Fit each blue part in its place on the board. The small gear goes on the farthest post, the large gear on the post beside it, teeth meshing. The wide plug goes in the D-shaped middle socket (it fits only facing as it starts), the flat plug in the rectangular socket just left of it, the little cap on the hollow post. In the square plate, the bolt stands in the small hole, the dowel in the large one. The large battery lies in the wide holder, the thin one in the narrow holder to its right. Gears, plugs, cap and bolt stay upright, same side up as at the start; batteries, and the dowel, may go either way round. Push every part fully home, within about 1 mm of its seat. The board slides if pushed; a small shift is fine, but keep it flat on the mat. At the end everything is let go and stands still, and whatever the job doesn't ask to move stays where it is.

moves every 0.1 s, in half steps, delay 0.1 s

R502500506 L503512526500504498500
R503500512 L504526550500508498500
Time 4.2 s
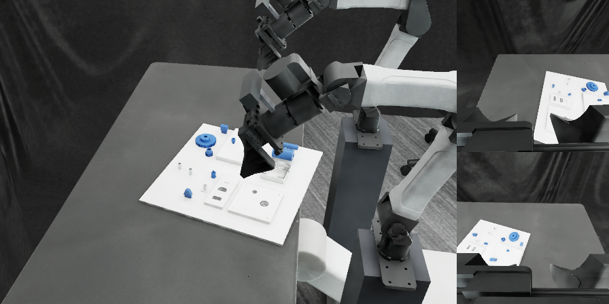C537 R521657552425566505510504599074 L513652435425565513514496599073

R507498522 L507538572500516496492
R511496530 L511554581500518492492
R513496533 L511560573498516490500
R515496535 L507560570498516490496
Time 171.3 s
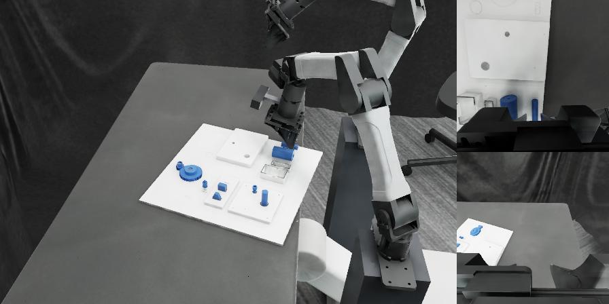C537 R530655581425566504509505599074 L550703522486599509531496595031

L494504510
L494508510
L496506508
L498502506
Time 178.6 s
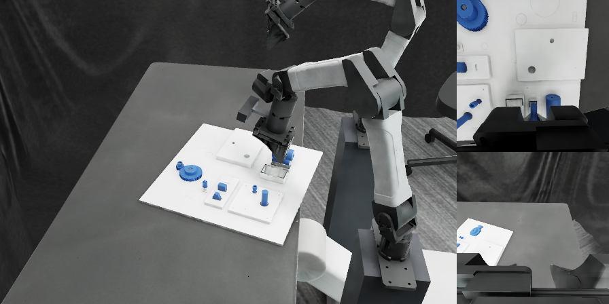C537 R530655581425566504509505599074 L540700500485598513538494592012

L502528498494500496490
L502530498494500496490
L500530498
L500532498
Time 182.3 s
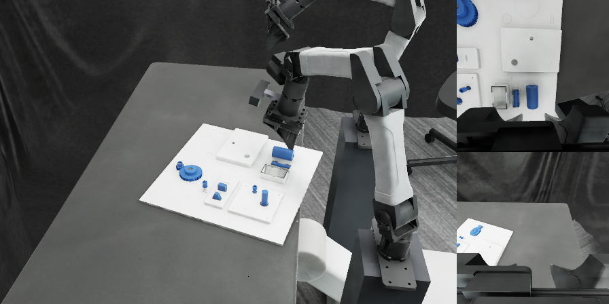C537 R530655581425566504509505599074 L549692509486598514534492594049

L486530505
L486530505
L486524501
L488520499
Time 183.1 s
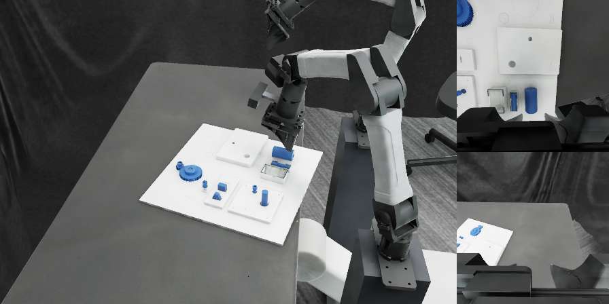C537 R530655581425566504509505599074 L548695511486598514534492594049

L492514496494498502500
L492506498
L494498500
L496496502
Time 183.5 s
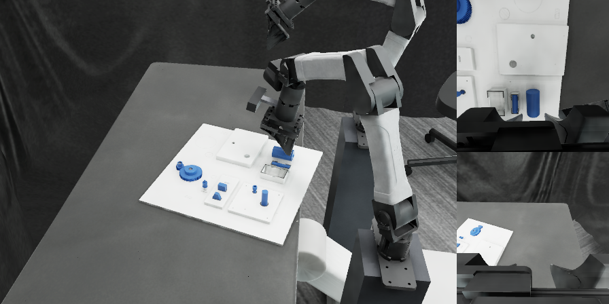C537 R530655581425566504509505599074 L548697510486598511534495594049

L498496502
L498496504
L498496504
L500496504
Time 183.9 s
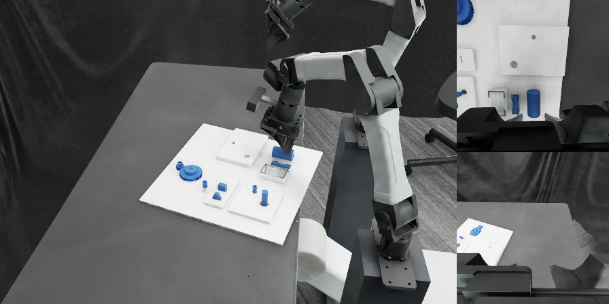C537 R530655581425566504509505599074 L547697510485598510534495594049

hold
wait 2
L492506502
L484512503
L482514505
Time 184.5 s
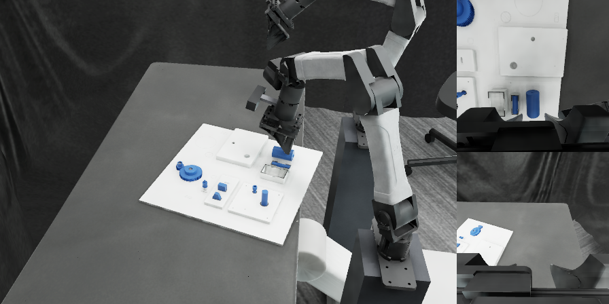C537 R530655581425566504509505599074 L547697510485598511533494594049

L484518503
L486516505500500500500
L488516507
L488514507
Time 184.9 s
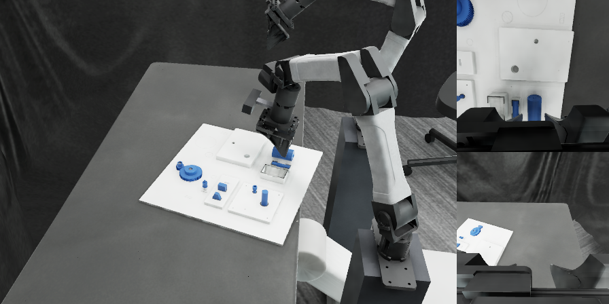C537 R530655581425566504509505599074 L544700510486599510531495595049

L490514506
L494516506
L496512504
L498510502
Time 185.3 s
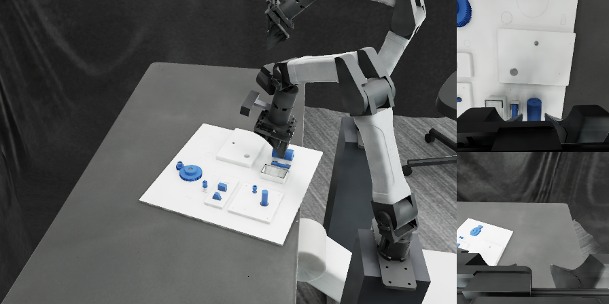C537 R530655581425566504509505599074 L543701511485598510531495595049

L500510500
L502510498
L502510498
L502510496
L502510496
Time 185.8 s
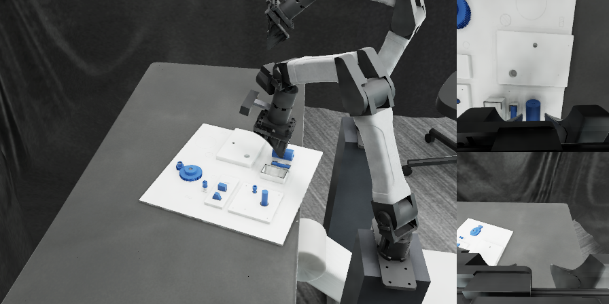C537 R530655581425566504509505599074 L543701512485598511531494595049

L502508496
L504508494
L504504496
L502502496
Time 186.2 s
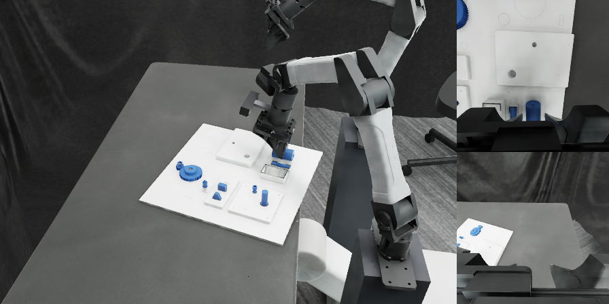C537 R530655581425566504509505599074 L543702512485598511532495595049

hold
hold
L502500500502500498460
L502502500502500498460
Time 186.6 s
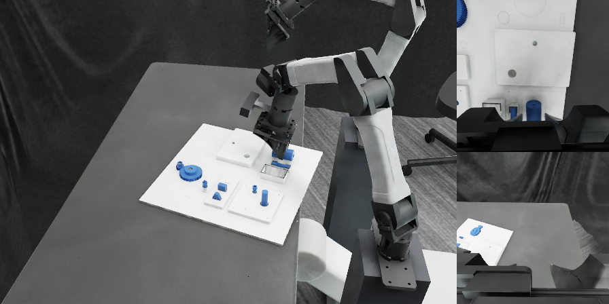C537 R530655581425566504509505599074 L543703511485598510532495594043

L502500500502500498464
L502500500502500500471
L502500500502500500471
L502500500502500500471
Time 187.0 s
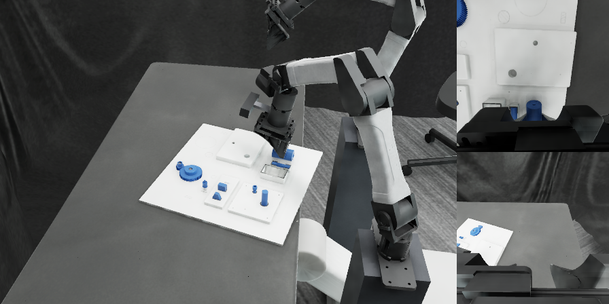C537 R530655581425566504509505599074 L543703511485598510532495594030

L500476504504500502490
L498454506506500502490
L492426500508500504490
L488398493512502507490
L477398469514504509490
L472406445514508511490
L471424431510508508490
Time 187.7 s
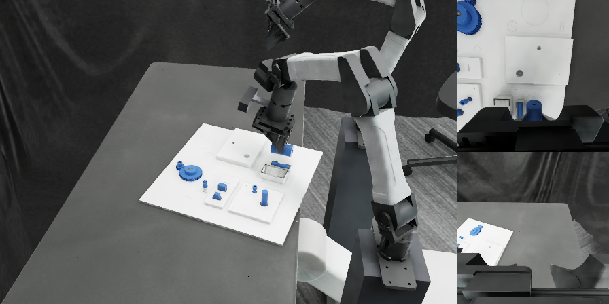C537 R530655581425566504509505599074 L541695508484598512533494594030

L477456425504510504490
L483480437502510502490
L490490450502512502490
L490486464504510504490
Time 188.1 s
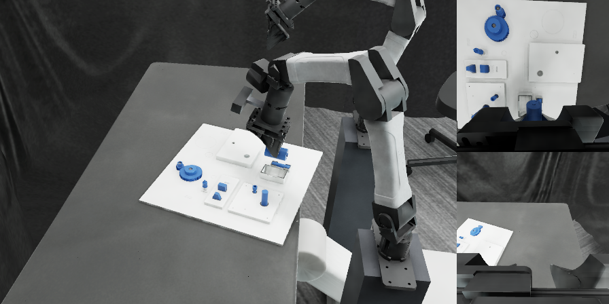C537 R530655581425566504509505599074 L536691495484598512534494594030

L489476484508508506490
L490478498510506506490
L494484504510506506490
L498492506508504504490
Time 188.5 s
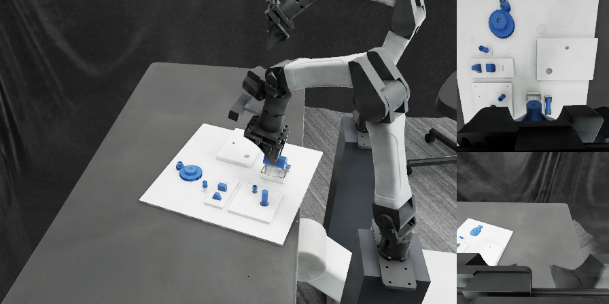C537 R530655581425566504509505599074 L535693490485598511537495593030

L498492506508502504490
L496492506508502504490
L496494506508502504490
L496494506506500504490
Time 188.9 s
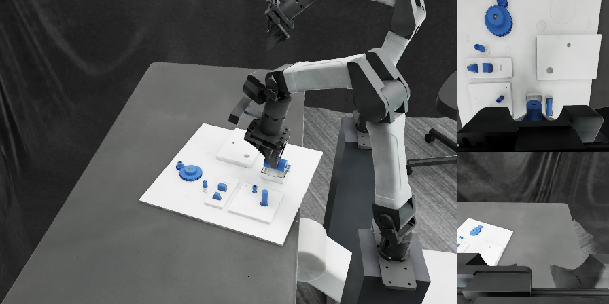C537 R530655581425566504509505599074 L535695490485598512538495592030

L496490508506500504490
L496486510506500504490
L496486508506500504490
L498486506506500504490
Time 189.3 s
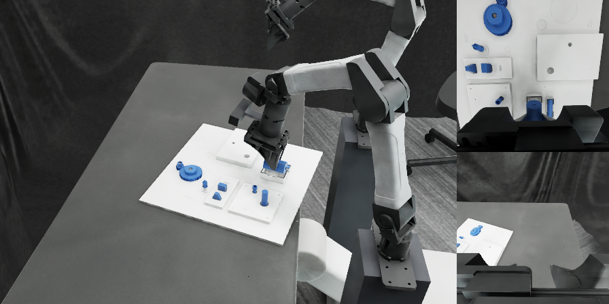C537 R530655581425566504509505599074 L535696490485598512538495592030

L498486506506500502490
L498484506
L498482506
L498484506
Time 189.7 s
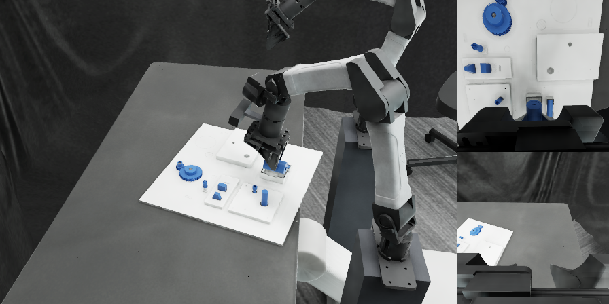C537 R530655581425566504509505599074 L535696490485598512538494592030

L496484506
L496486504
L496492504
L498496502
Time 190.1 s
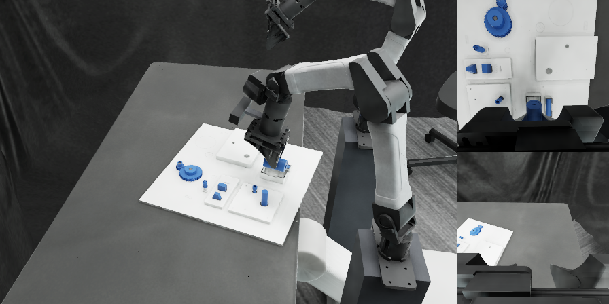C537 R530655581425566504509505599074 L535695490484598514538493592030

L498496502
L498496502
L498496502
L498498502
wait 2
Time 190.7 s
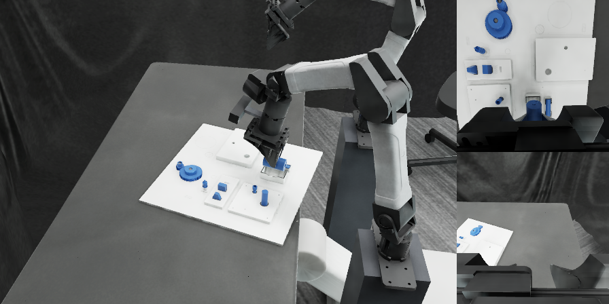C537 R530655581425566504509505599074 L535694491484598515538492592030

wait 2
L500502502498498500490
L500504500
L502506500
L504510498
L504514498496498498490
L504514498
L504516498496498496490
L506518498496498496490
L506520498494498496490
L506522496494498496490
L506524496494498494490
L506526496494498494490
L506528496492498494490
L506530496492498494490
L506532496492498494490
L506534496492498492490
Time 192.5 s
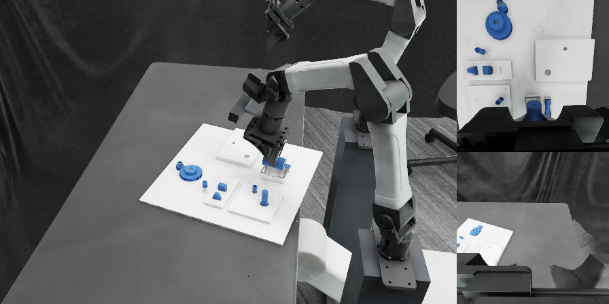C537 R530655581425566504509505599074 L535694491484598515538492592030

L506534496492498492490
L506534496492498492490
L506534496492498494490
L504534496492498494490
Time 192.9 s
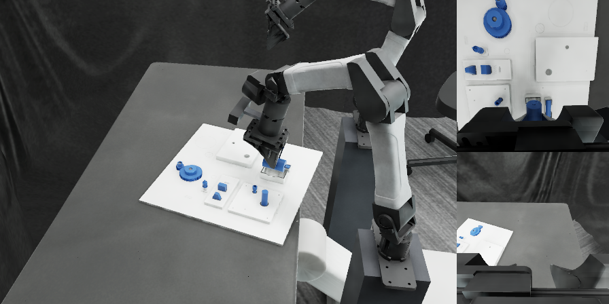C537 R530655581425566504509505599074 L535696491485598514538493592030

L504534496494498496490
L504536496494498496490
L504538496494498496490
L506542494492498494490
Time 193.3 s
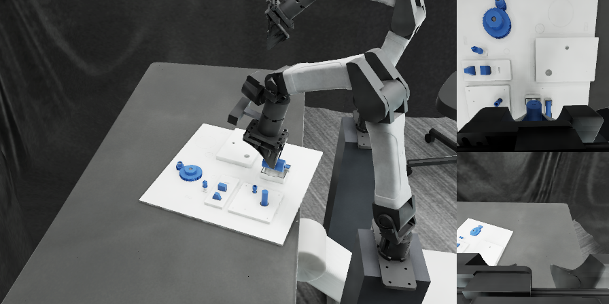C537 R530655581425566504509505599074 L534696491484598514538493592030

L508546492492498494490
L510550492492498492490
L510550490492498492490
L512550491492498492490
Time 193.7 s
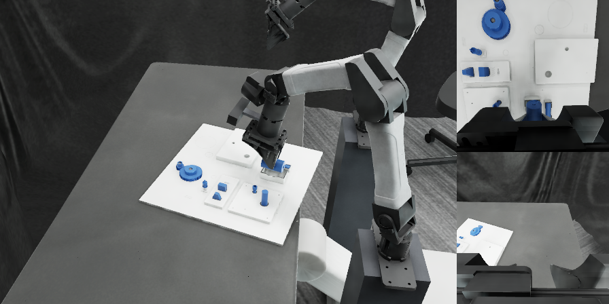C537 R530655581425566504509505599074 L534697492484598515538492592030

L512550489492498494490
L512550489492498494490
L512550489490498494490
L500500500500500500490
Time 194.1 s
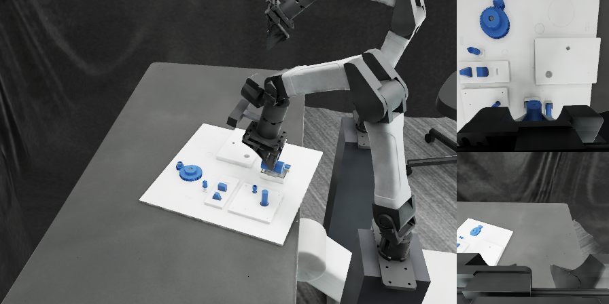C537 R530655581425566504509505599074 L534698492484598515538492592030

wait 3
L500484502500500502490
L498466506502500504490
L502470502
L510480494498502502490
L519498487
L519508485492502496490
